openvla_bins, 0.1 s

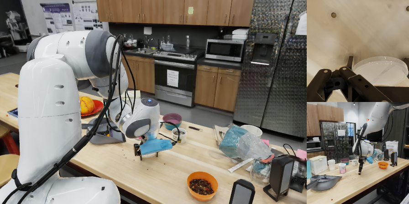R -23 274 987, -2 81 58, -96 14 -23, 77. Camera 679, -3 -90 -43

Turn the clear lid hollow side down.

127 126 129 124 129 127 108
